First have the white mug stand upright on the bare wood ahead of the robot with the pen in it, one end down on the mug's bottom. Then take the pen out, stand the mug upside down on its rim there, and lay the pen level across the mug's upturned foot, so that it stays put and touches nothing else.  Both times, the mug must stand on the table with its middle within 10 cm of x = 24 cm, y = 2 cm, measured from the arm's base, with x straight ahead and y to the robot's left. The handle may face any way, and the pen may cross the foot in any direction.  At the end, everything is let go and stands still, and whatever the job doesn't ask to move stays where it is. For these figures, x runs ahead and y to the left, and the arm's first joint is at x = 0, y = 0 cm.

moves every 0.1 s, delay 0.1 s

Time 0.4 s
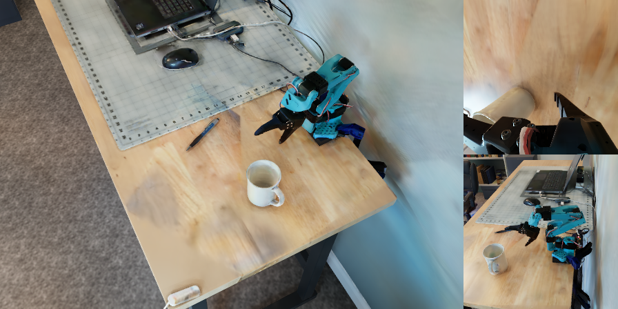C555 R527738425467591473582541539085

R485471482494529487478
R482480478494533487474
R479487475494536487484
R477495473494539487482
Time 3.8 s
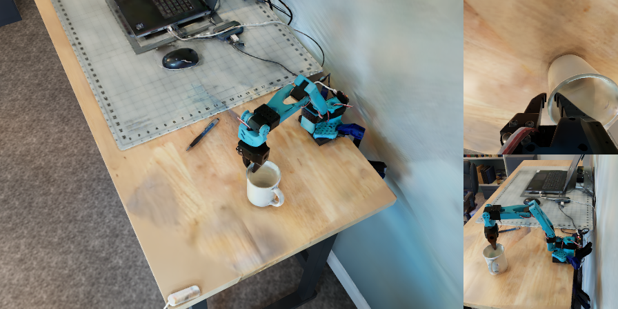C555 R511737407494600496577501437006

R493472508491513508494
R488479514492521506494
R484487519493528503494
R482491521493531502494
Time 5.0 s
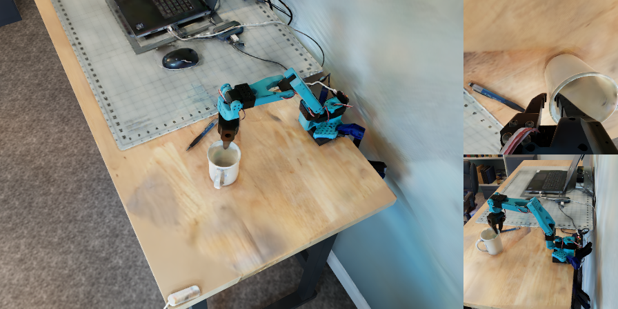C555 R498737424491599496499496400006

R500504498500499499495
R501502498
hold
hold
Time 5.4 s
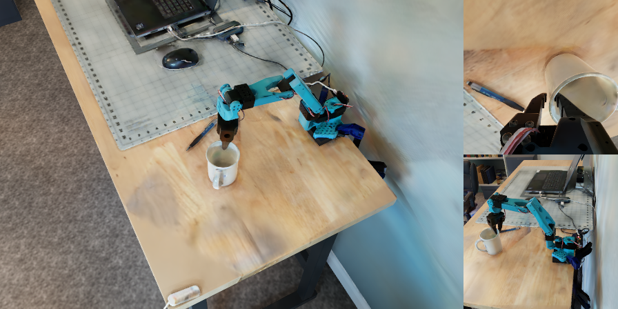C555 R497737424489599496498496400006

hold
R502501499
hold
R502501499501499499514
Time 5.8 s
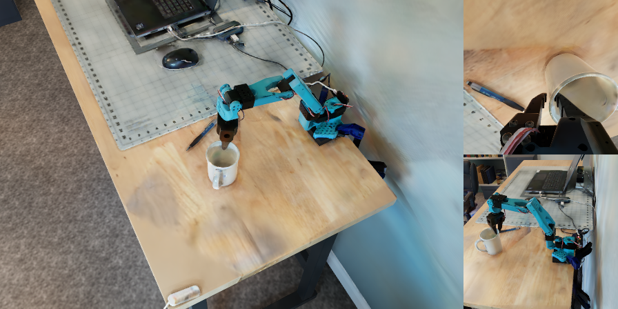C555 R497737424489599496498496400006

R503501498501499498512
R502500496500498499522
R501498493500497500514
R501499495500498500509
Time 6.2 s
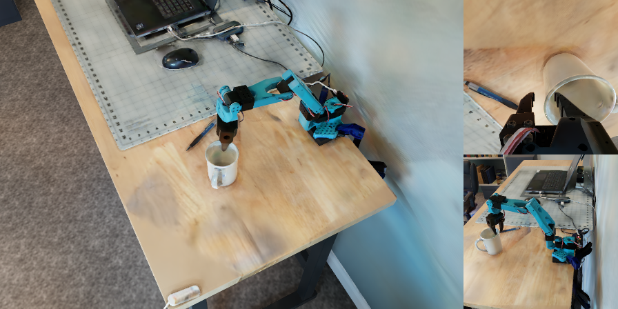C555 R497738423489599496500496400024

R501499498
hold
R501499499
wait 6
R500487499498500505500
R499475499495500511500
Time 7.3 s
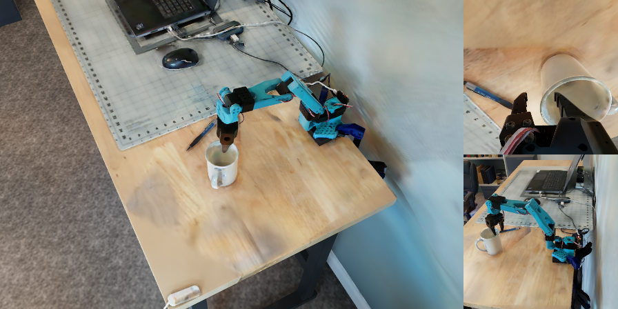C555 R497737422489599495501495400029

R497471502495499513500
R498477507497498510500
R494486523504486508500
R492495538512473506500
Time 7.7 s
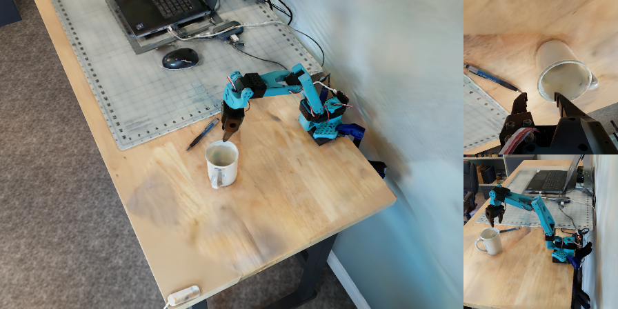C555 R497726423475596489508491401029

R491508543515471501500
R492516542514472497500
R494527538512475492500
R495535534509477489500
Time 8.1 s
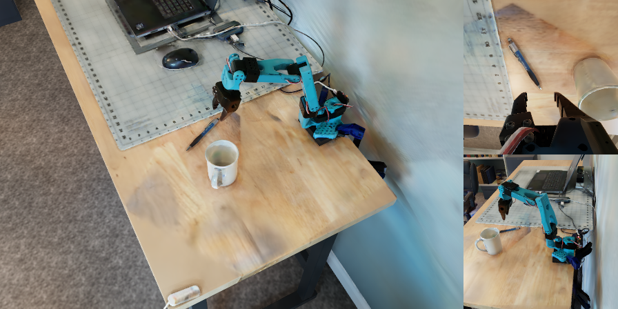C555 R492729440476597496549509413029

R495539531507478487500
R494539530505479488500
R495529523502484491500
R497519517500489493500
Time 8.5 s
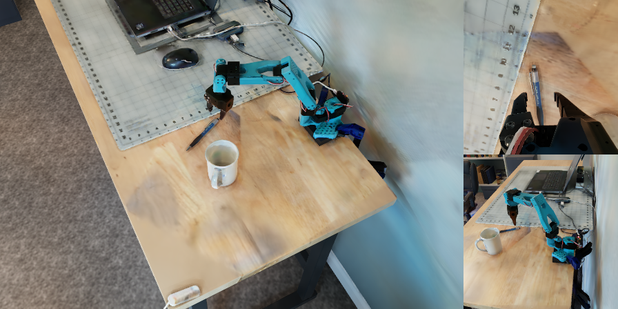C555 R490745452495600501576504435029

R498509509500494497500
R500503504
hold
R500499502
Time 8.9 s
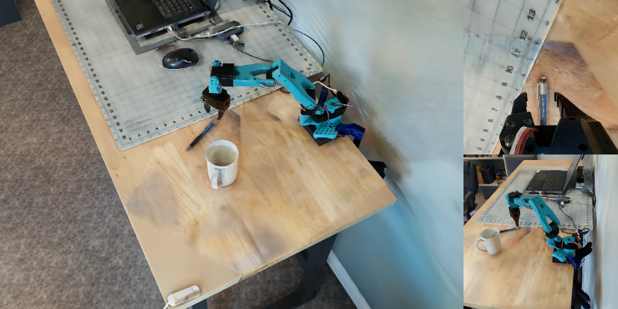C555 R489749455499600500580501440029

R499499502
R499500502
hold
hold
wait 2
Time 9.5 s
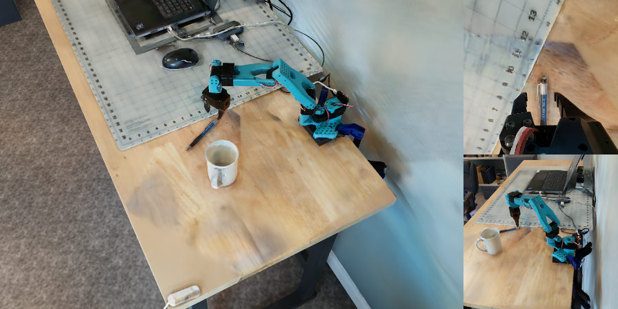C555 R489749455499600500581501441029

R500507498
R499515496500498500500
R499517497
R501516498
R502513498
